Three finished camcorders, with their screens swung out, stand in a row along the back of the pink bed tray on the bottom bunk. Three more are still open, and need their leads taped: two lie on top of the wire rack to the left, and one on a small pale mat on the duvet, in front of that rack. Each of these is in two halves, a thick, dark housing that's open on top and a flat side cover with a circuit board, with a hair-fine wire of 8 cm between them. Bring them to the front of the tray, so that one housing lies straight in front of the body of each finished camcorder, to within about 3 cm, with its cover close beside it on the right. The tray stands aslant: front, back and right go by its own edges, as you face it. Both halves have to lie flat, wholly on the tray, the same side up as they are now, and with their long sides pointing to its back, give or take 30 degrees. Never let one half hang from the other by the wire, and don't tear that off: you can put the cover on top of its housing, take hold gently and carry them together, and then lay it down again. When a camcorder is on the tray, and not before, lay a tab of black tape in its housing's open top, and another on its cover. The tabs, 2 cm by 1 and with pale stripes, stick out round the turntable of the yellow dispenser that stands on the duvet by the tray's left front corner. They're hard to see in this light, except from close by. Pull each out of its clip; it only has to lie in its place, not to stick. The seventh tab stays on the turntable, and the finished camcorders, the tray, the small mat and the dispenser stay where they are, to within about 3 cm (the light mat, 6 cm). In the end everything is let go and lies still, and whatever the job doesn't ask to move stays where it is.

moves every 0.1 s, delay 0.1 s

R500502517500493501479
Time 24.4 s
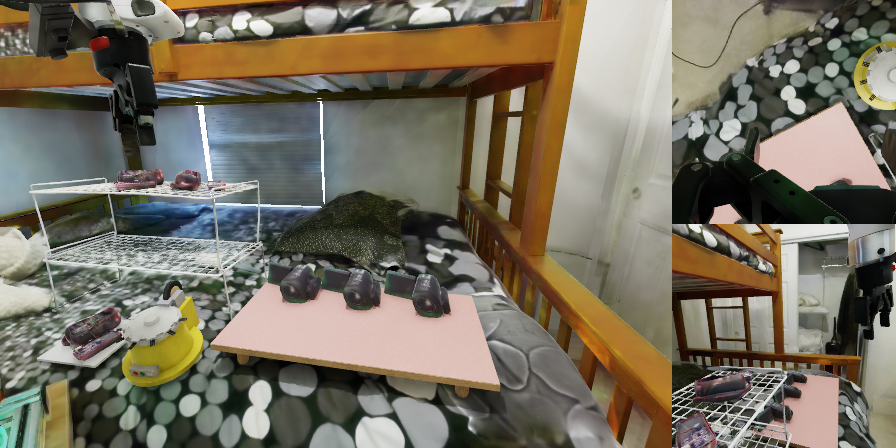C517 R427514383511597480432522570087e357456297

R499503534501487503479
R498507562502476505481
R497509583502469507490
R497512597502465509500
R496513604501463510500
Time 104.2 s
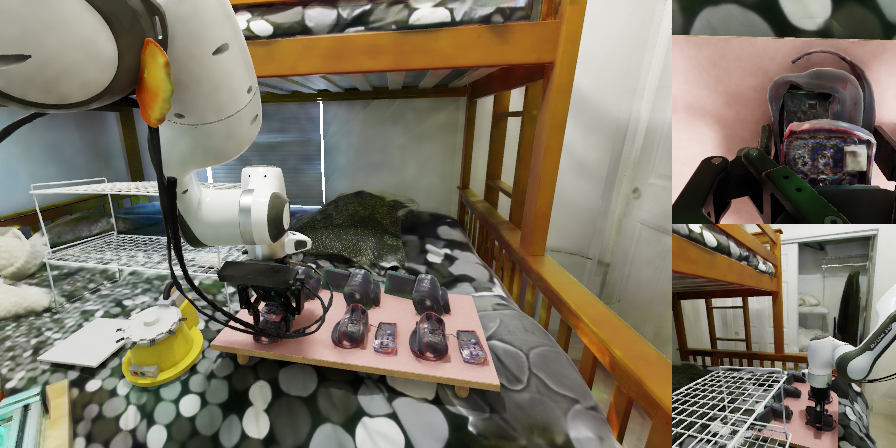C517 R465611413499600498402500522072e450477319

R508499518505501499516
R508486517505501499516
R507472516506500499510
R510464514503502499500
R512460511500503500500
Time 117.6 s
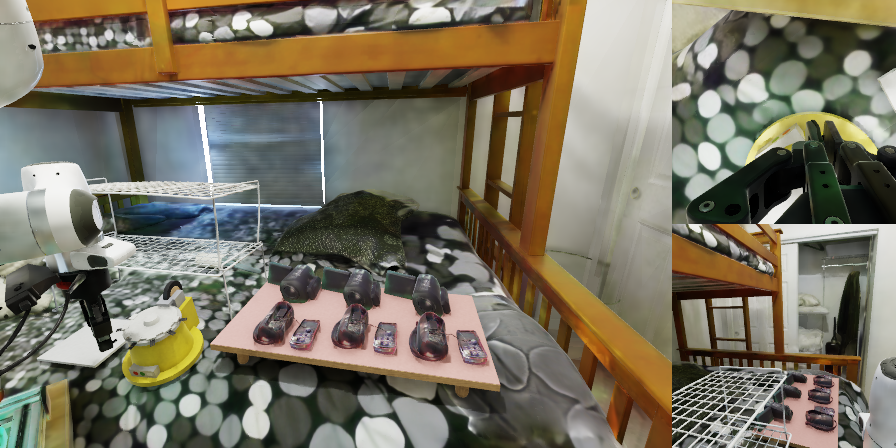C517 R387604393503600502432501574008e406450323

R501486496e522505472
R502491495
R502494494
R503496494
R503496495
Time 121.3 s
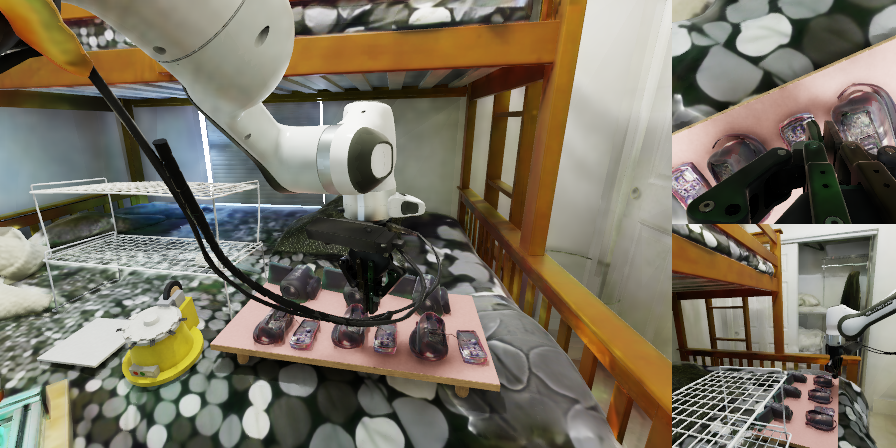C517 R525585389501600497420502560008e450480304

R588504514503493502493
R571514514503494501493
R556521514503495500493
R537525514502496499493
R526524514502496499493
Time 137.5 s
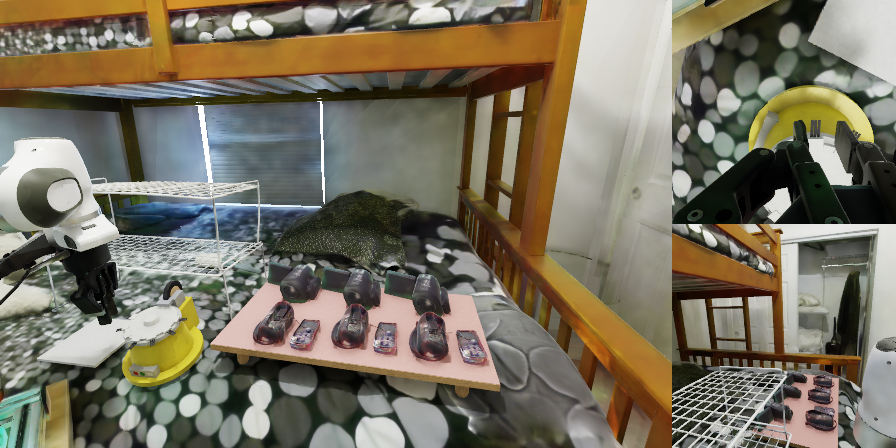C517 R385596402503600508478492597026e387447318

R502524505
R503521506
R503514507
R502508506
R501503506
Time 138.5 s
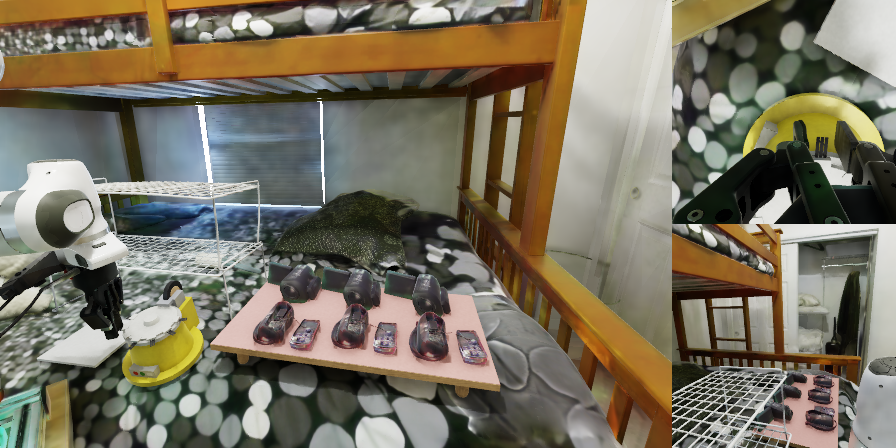C517 R386604403503600508477493597019e387448330

R500500500500501499477
R500500500500500499486
R495500498500500500493
R491500497499500500493
R488499495499500500493
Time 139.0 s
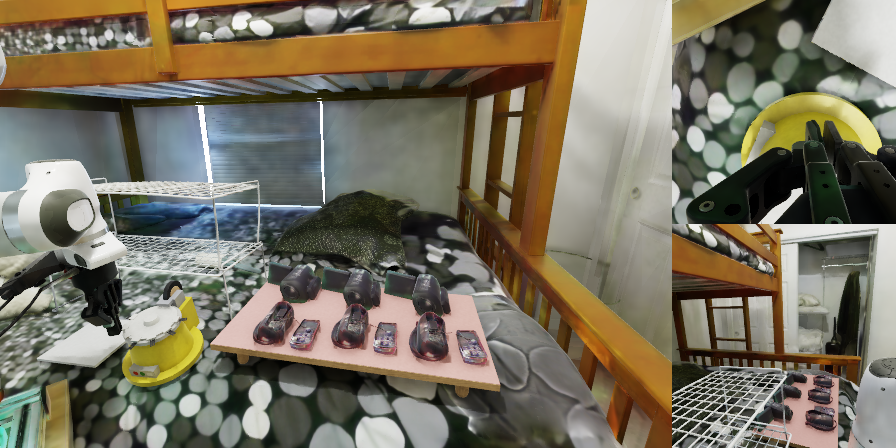C517 R385604403504600508477493597008e387448330

R487497494
R489488494495500500493
R492479495492500500493
R494479497494500500493
R495481499497499501493
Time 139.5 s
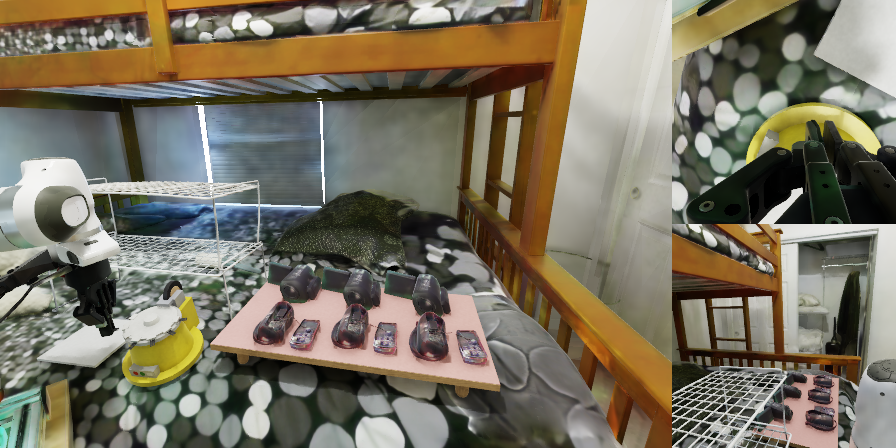C517 R382601403505600503478498598008e386448329

R497487496
R498492493
R499494493
R499494493
R499494494
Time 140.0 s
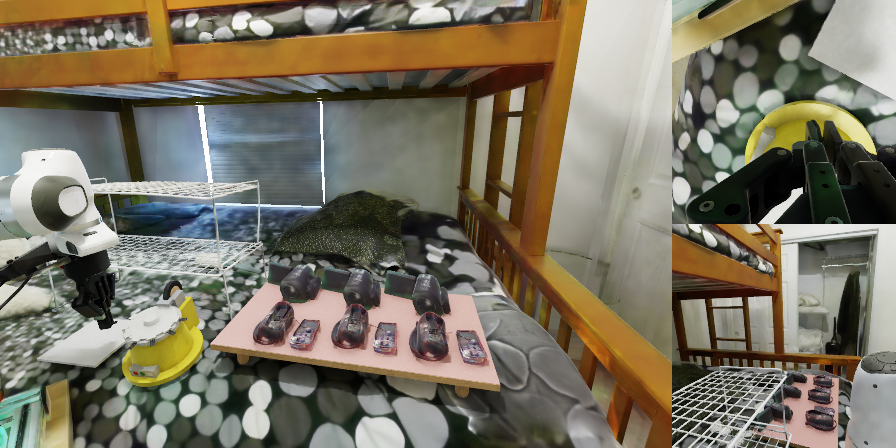C517 R381600403504600502478499597008e386448326

R499495496
R500497496
R500500497
R501501498
hold
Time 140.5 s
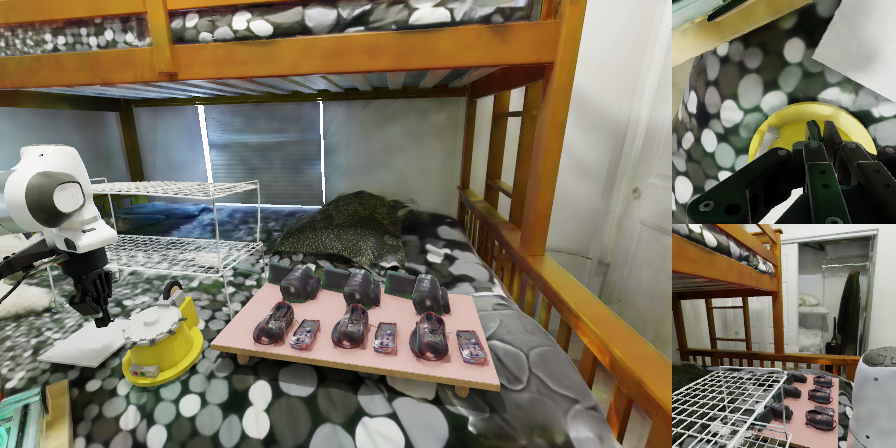C517 R381598402504600502477499597008e387447323

hold
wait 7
R507485500
R514469498500499499493
R531457498
R545449500501497498493
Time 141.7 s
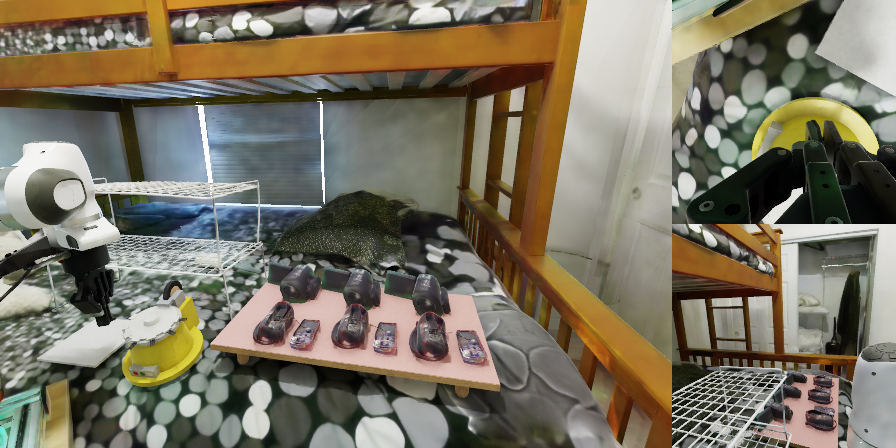C517 R384594402504600501476500597008e387447319

R566461500501497498493
R581477499501496498493
R593491497500496497493
R599501497499495497493
R600504499499495496493
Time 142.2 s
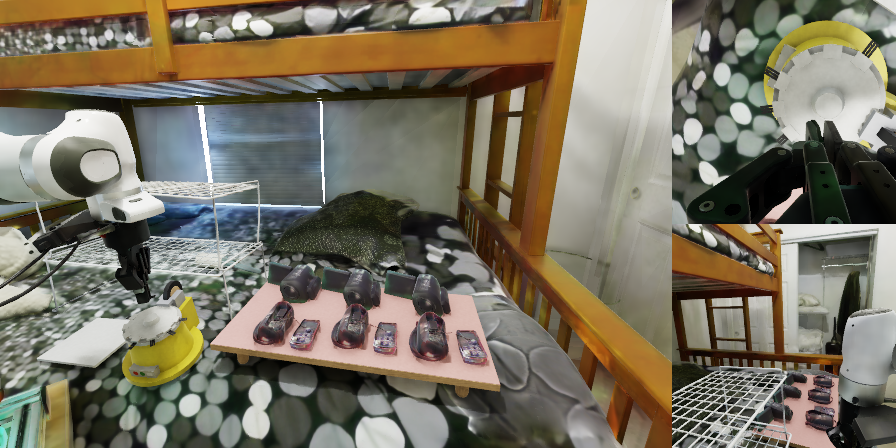C517 R412585401504600504473497596008e390448309

R601506502499495496493
R602508504499495496493
R603509505498495495493
R604510505498495495493
R605511506498494495493
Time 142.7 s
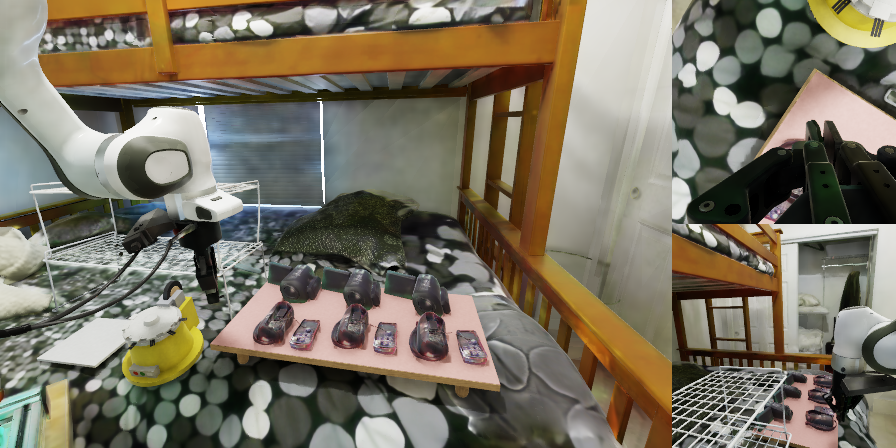C517 R451585400506600505468497595008e397448320

R604511506498495496493
R605511507498495496493
R606511507498495496493
R606512507498495496493
R606512506498495496493
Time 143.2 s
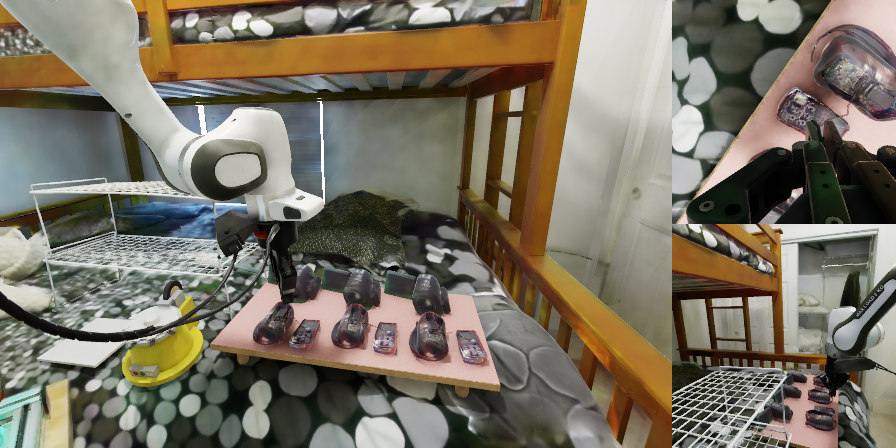C517 R487585400509599507463497593008e407453337

R606513505497495497493
R604513505496495498493
R603513507497495499493
R602513509497495500493
R602514509498495500493
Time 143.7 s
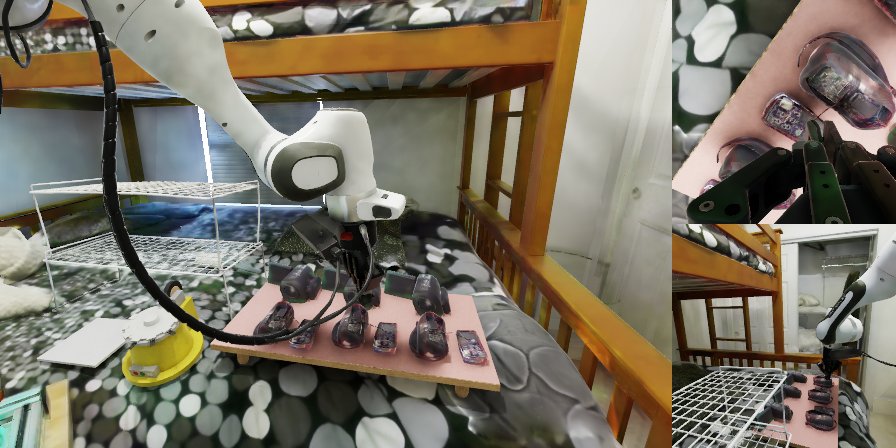C517 R525585398513599506459499591008e422465351

R602515510498495500493
R603515510499495500493
R593520509499495501493
R583525508499496501493
R562536508500497501493
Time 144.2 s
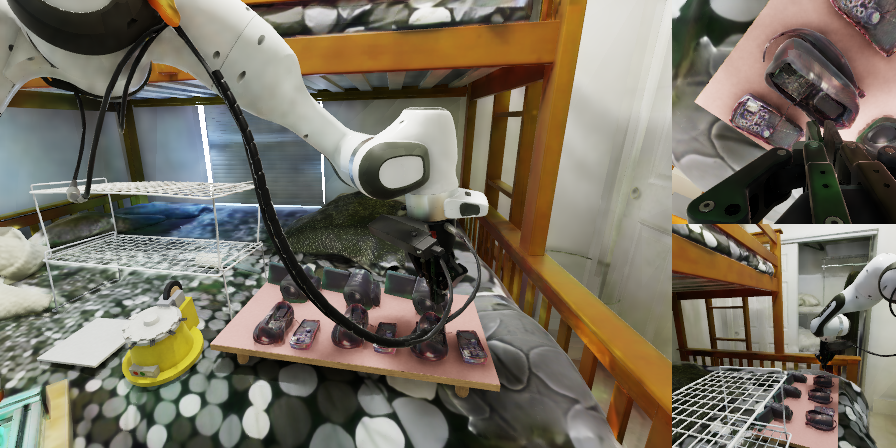C517 R555586397514599506454501589008e438480357

R544545508
R525548508
R513547508
R507539507
R505531506
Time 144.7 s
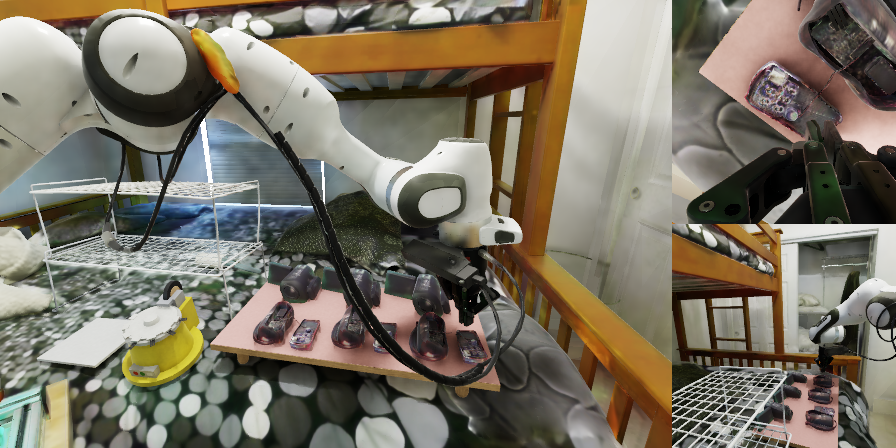C517 R564600397512599505453502588008e448495358

R506520505
R506513505
R507509505
R506508505
R506508504
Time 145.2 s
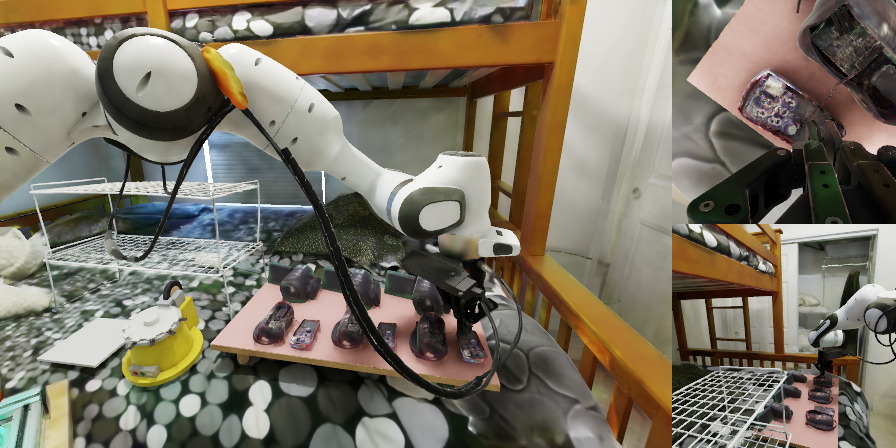C517 R564603398512599505453502588008e450498359

R505509504
R505509503
R504507501
R503503501
hold
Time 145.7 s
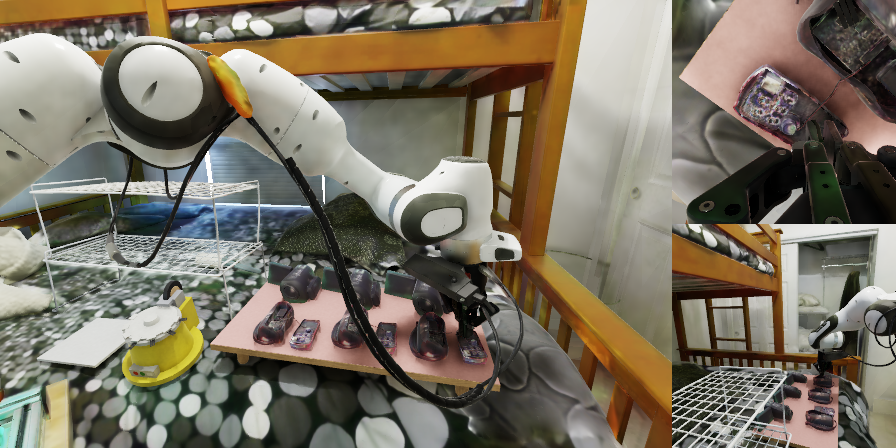C517 R565606399513599506453500588008e451499358

R500498501
R499498500
R498499499
R498499499
R498499499
R498499499
R498499499
R498499499
R498499499
R498499499499500501515
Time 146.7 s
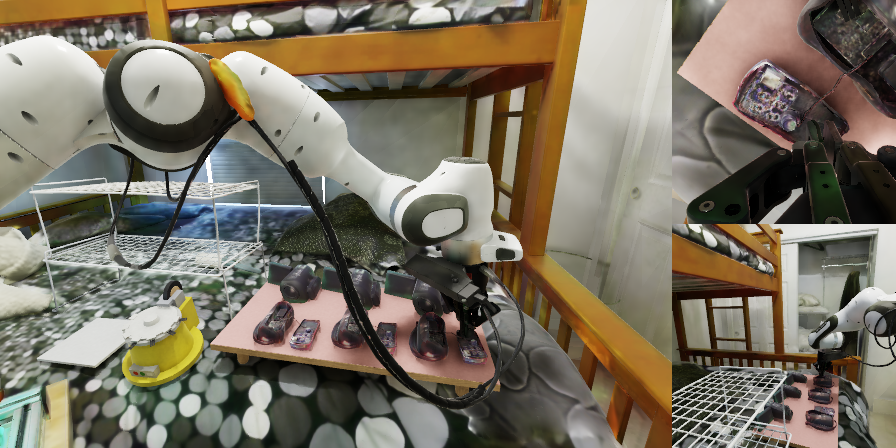C517 R566606399513599507453500588008e451500358

R498499499499500501515
R498499499499500501514
R498499499499500501506
R498499499
R498499499
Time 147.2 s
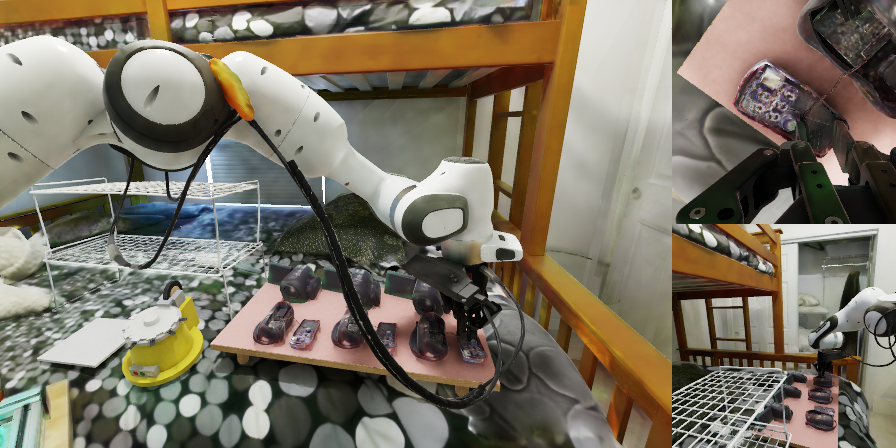C517 R565606399513599507453500588022e451500358

R498499499
hold
hold
hold
hold
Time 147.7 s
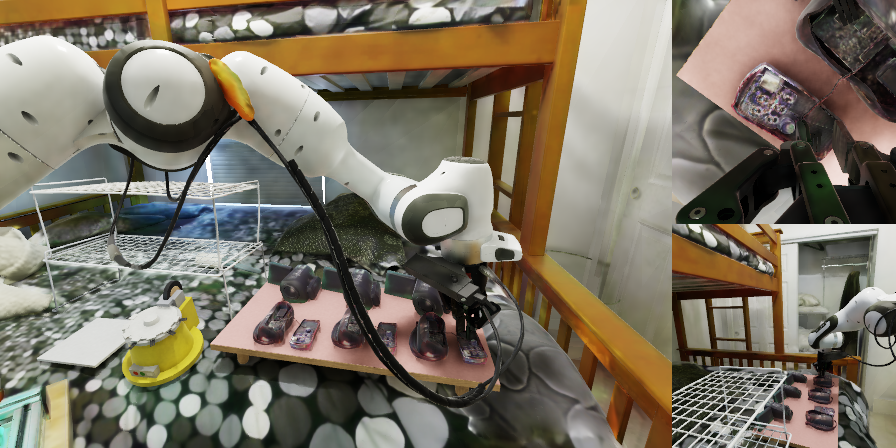C517 R565605399512599506452500588022e450499358

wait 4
R497485498
R495470497
R487460495500499500500
R478455494499498500500
R452465491499494501500
R429476490498491503500
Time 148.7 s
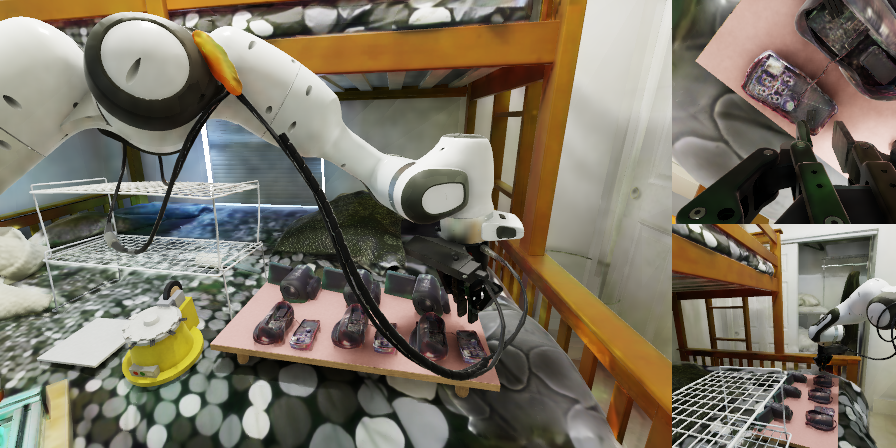C517 R563593398513599505451502587022e446490357

R408487490497487503500
R399492489498485502500
R393494488498484501512
R391494486499484501512
R392492485499483501510
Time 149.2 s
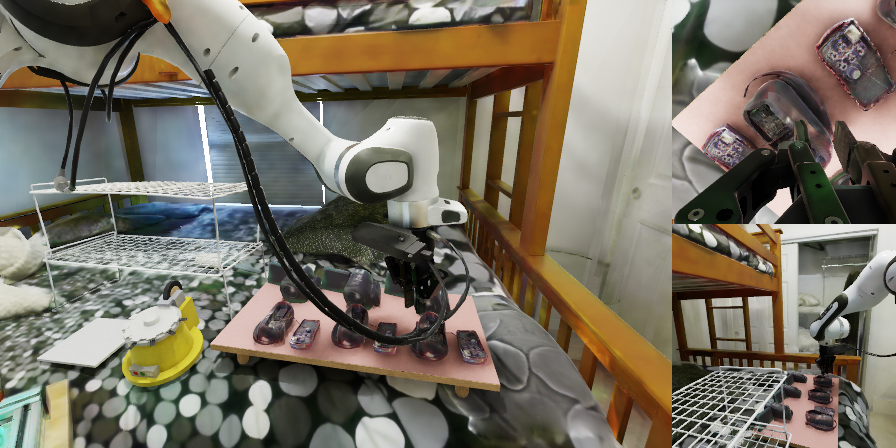C517 R531590397507600501439503579033e430471353

R394491485500483500500
R396490486500483500500
R397490487500484500500
R398490488501485500500
R400490490501486499500
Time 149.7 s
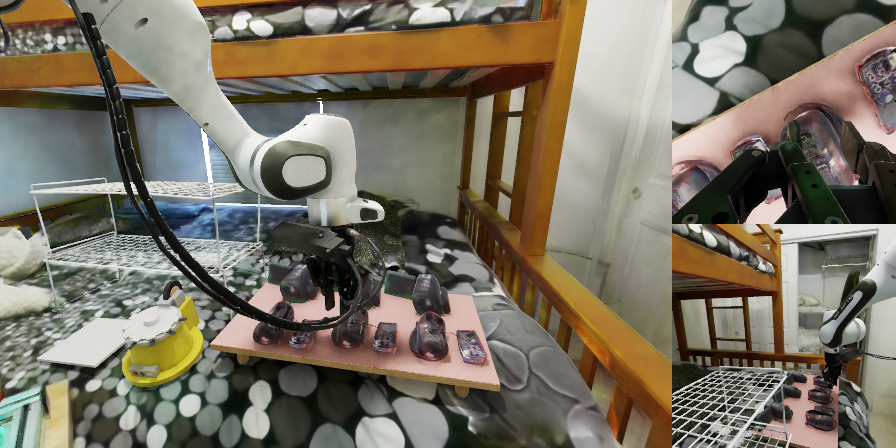C517 R493588394502600496424504565034e412456341

R401490492502486499500
R401489494502486499500
R402489495502486500500
R403489495502487500500
R403489494502487501500
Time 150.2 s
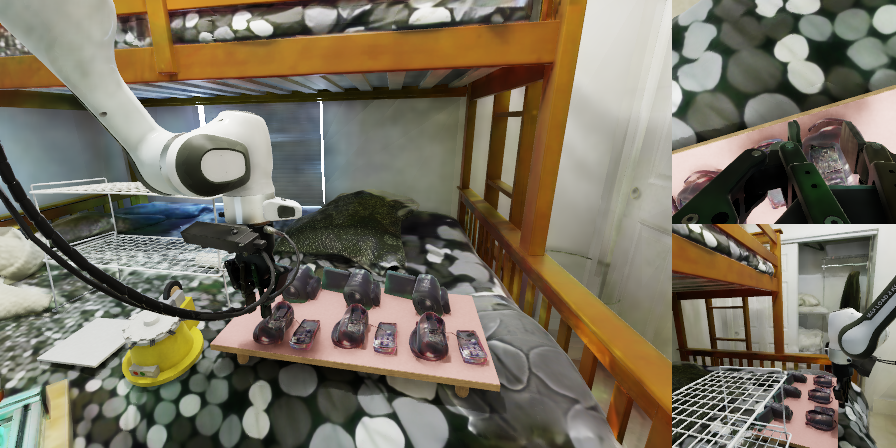C517 R457587391501600493413504549034e397449324

R403490492501487501500
R404494492501486501500
R405498493500486501500
R409511494500487501500
R411521495500487502500
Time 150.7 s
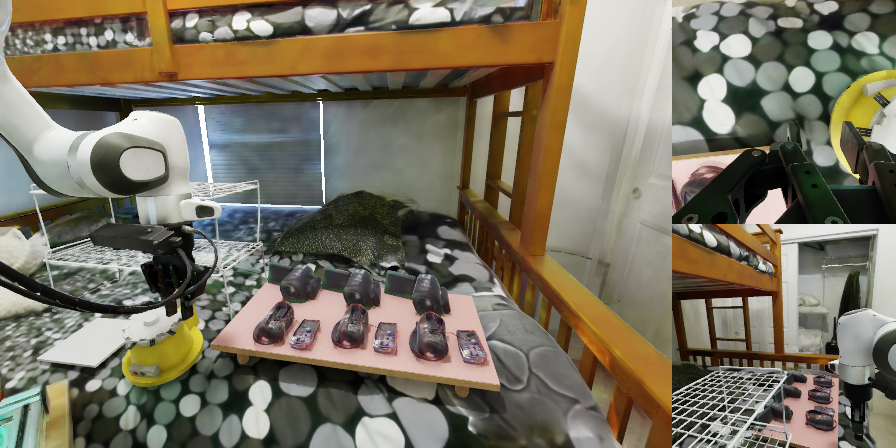C517 R421587389501599490405504532034e388447311

R426525497500490503500
R440526501502492503500
R464518505503496503500
R481512507503499502500
R492506509503501502500
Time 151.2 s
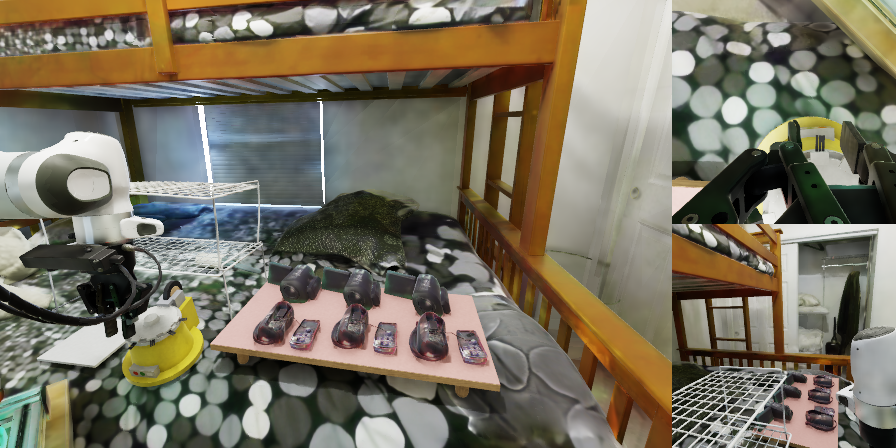C517 R400595386501599486402503520034e387447310

R496503510503502502500
R496502510504502502500
R496502511504502502500
R497502508503501501500
R497502505
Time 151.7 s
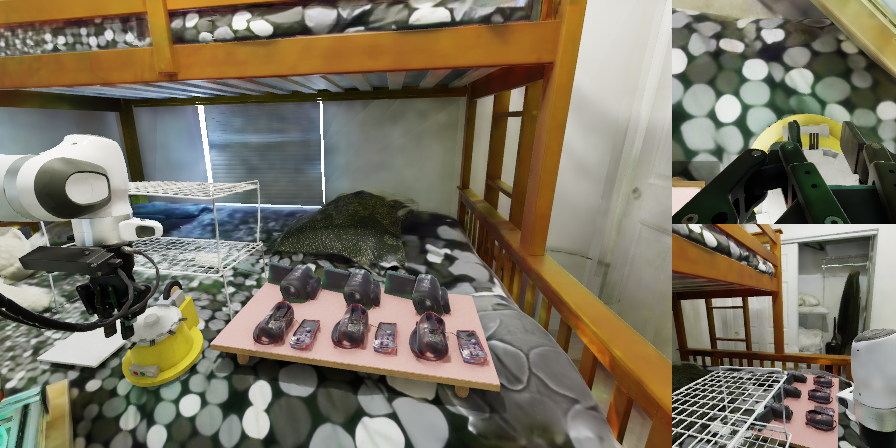C517 R399595388499599489402502522034e387447311

R499502502
R500501501
hold
hold
hold
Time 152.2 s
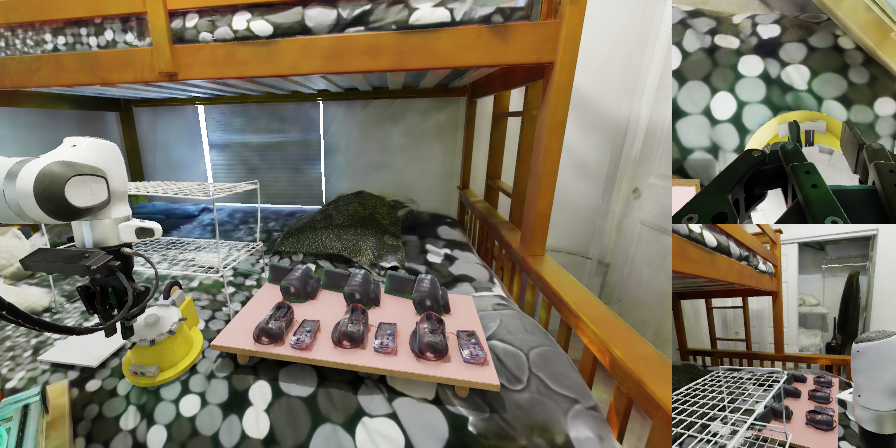C517 R399596388499599490402501522034e387447313

hold
R502509502500498500492
R503519503500497501492
R503524503499497501494
R503526501
R504525502
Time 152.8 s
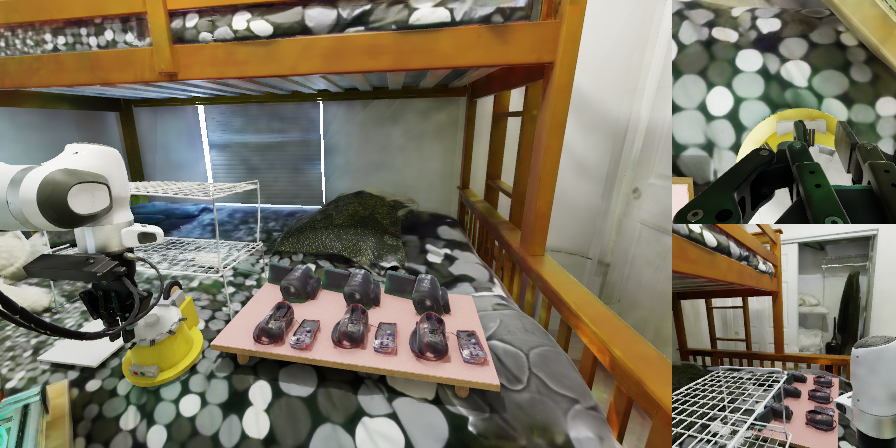C517 R398601389499600490402501519026e388447319

R504522504
R505515504
R504509504
R504504503
R504501502
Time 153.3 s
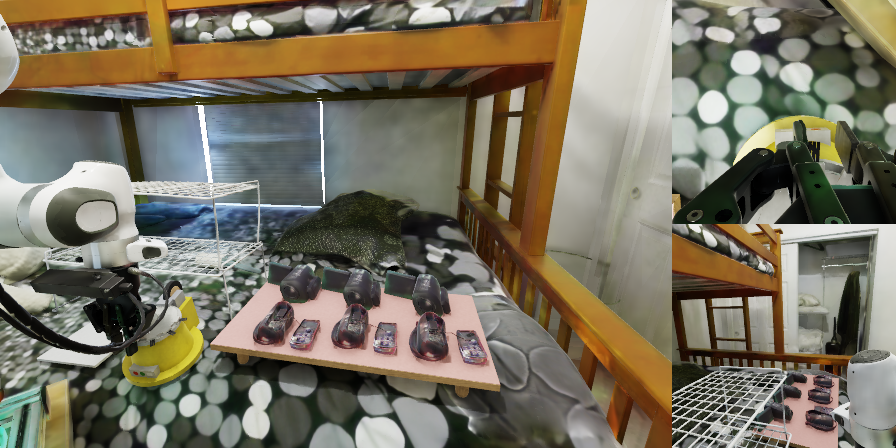C517 R398606389498599489402500519026e390448327

R504500502
R504500501
R504500501500500499474
R504500500500500499474
R503500500500500499476
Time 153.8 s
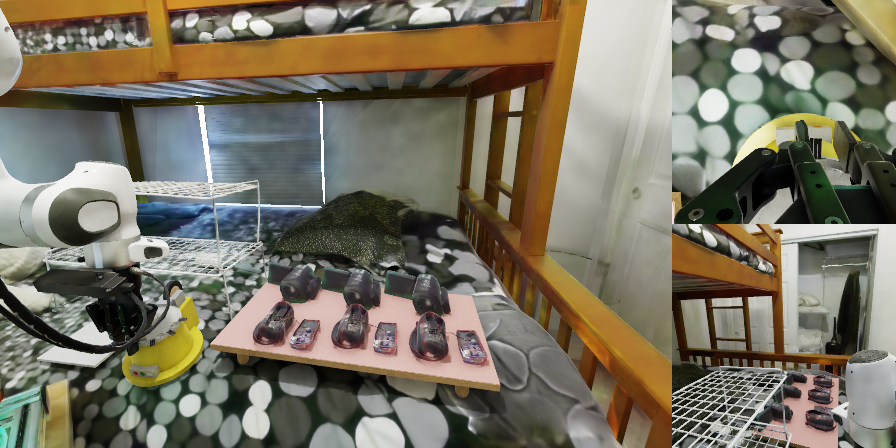C517 R399606390498599489402500519014e390448328

R502500500500500499486
R501501495500500499492
R499501490500500500492
R497501486500500500492
R496500483499500500492
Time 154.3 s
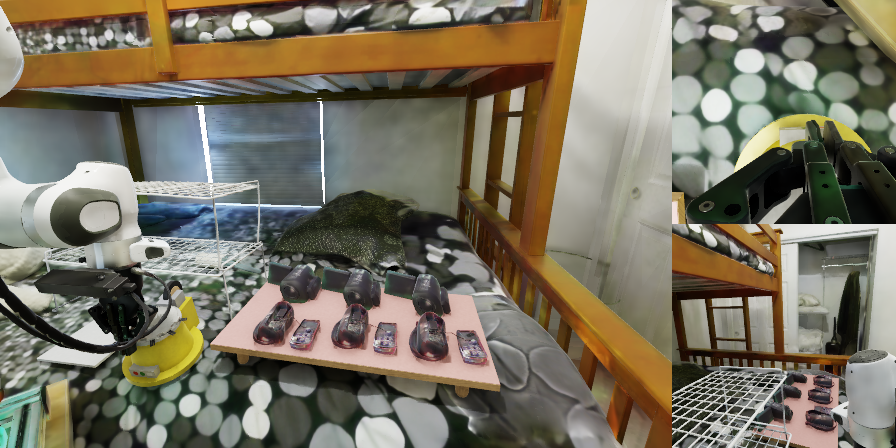C517 R400606389498599489402501519008e390448327

R496489486497500500492
R497478490495500501493
R498478493495500501493
R498480496497500500493
R497486496
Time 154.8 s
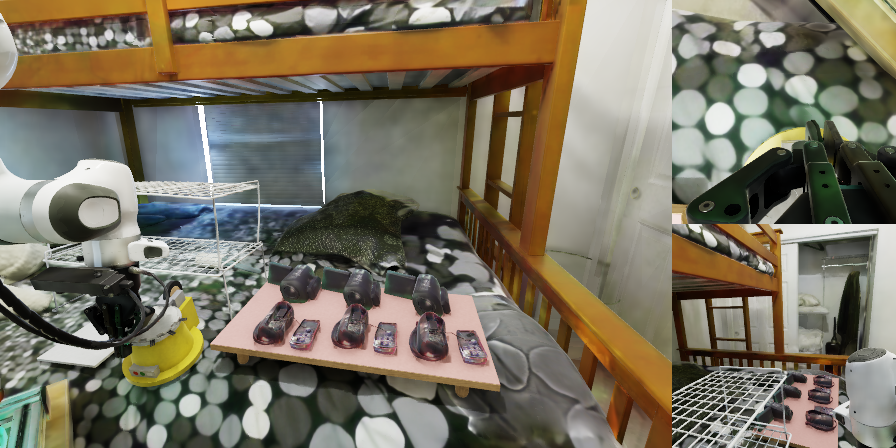C517 R400603387498599485402501519008e390448325

R496491494
R496493493
R496493493
R496493495
R496495497
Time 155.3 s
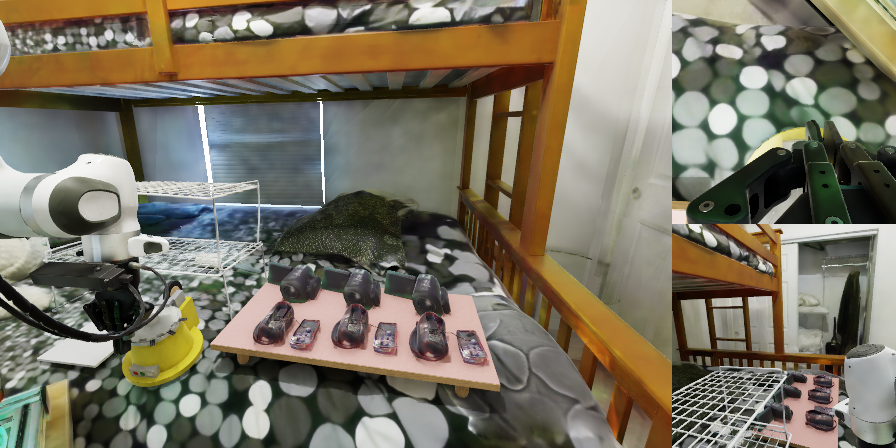C517 R399601386498599483402501518008e389447322

R497497498
R497499498
R498501498
R499502499
hold
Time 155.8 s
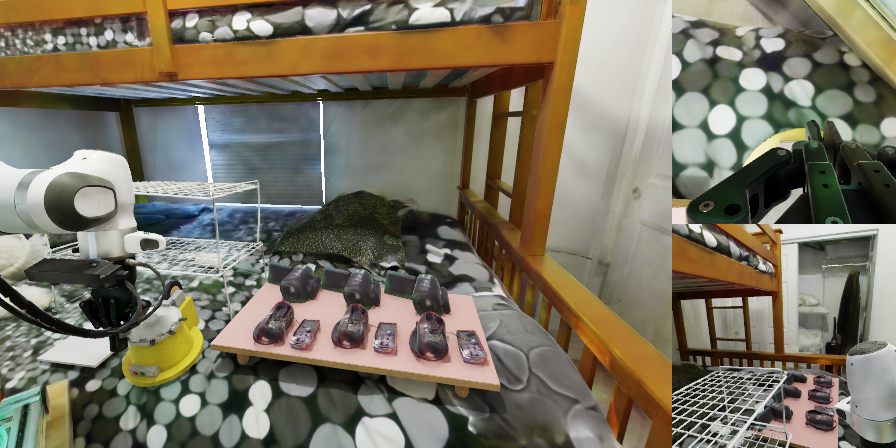C517 R399601385498599484402501518008e389447320

hold
hold
hold
hold
hold
hold
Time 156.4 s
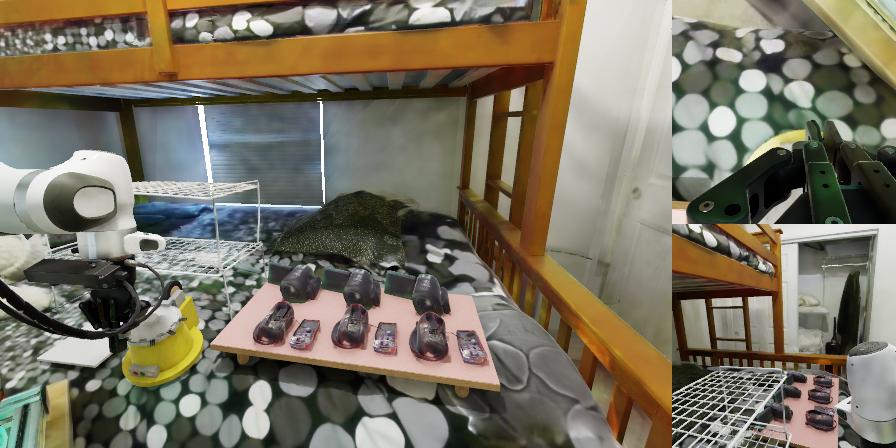C517 R399601385498599484402501518008e388447317

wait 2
R506485501
R511469501501500500493
R526454504502500500493
R540442506503500500493
R561453508504499500493
R577468509504498499493
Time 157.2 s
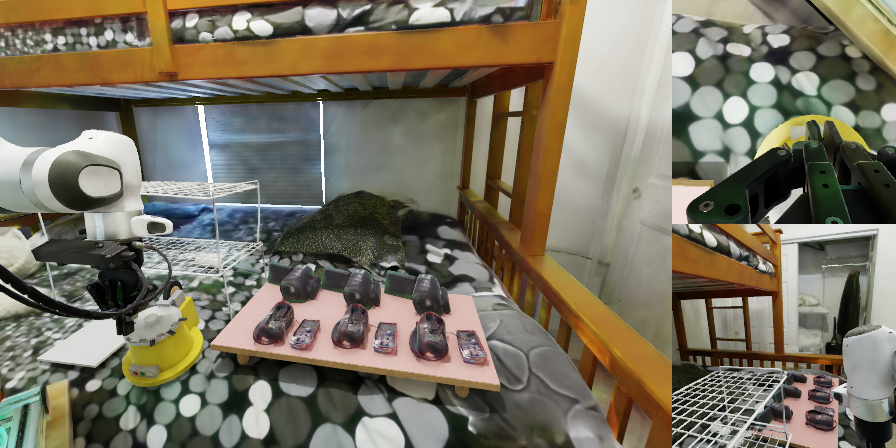C517 R406589388497599486402500521008e388447312

R589484508503497499493
R596495508501497499493
R600501510501497499493
R603505514501496499493
R605507516501496498493
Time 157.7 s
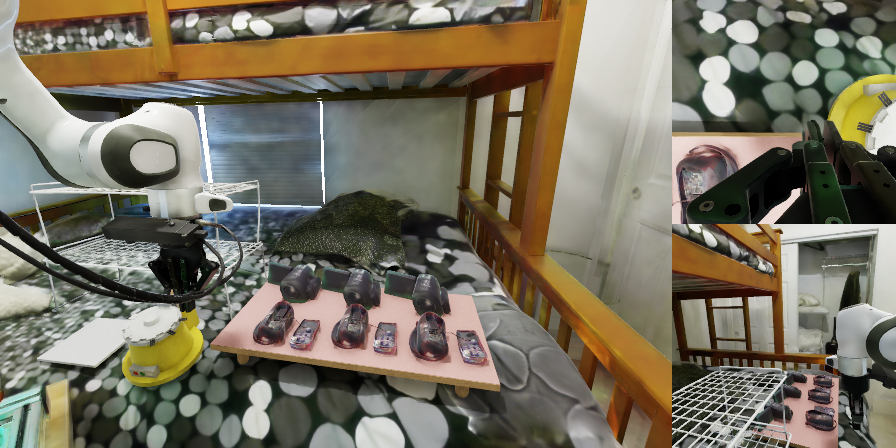C517 R438583392497600494403498522008e393448314

R606508517500496498493
R605508518501497498493
R604508519501497499493
R604508519501497499493
R605507519501497499493
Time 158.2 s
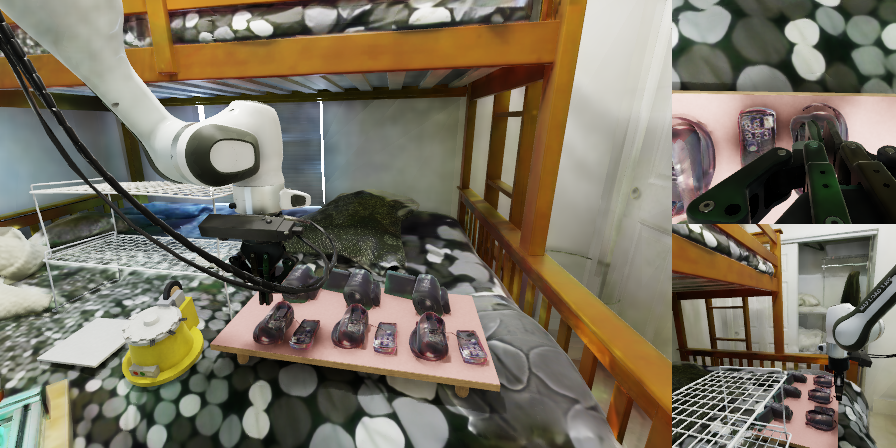C517 R477583397499600498402500522008e404452333

R600509517501496499493
R594510515501496500493
R574520510500496501493
R557529508499497502493
R535536505499497502493
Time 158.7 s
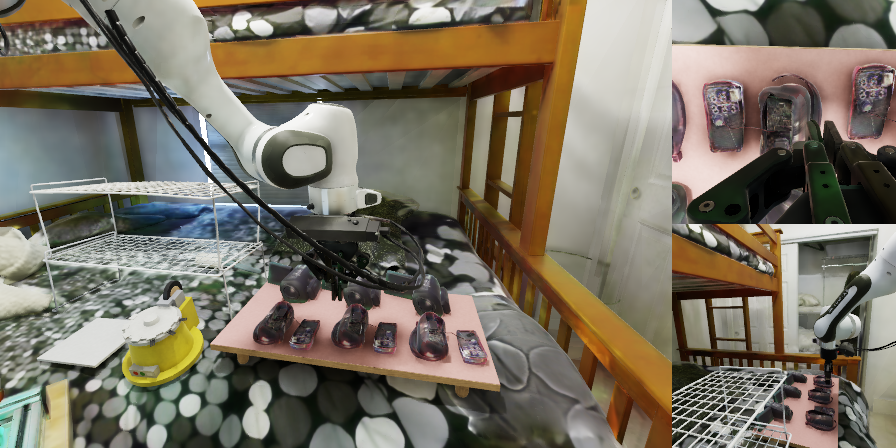C517 R504586400502600501402501522008e415459348

R519539505499497502493
R510534504499497502493
R507528504500497501493
R507517503501497500493
R508509503502497499493
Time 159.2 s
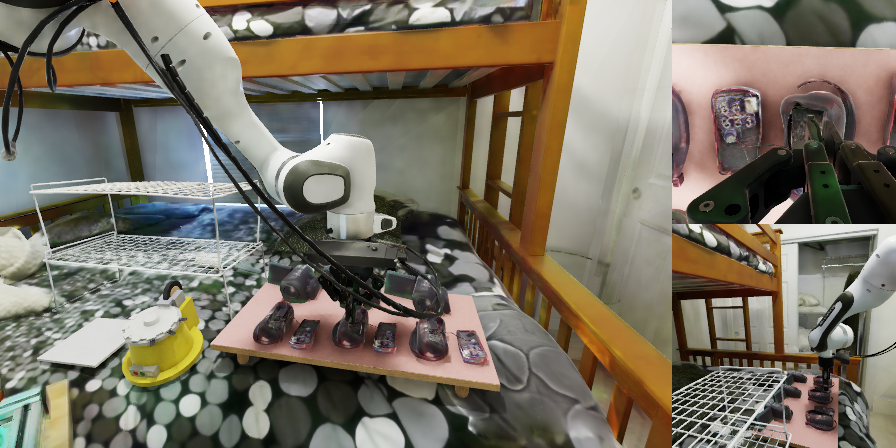C517 R507598401499600498402500521008e421465355

R508503502502497499493
R508501502502497500493
R507501502502497500515
R506501502502497500515
R505502501501498500514
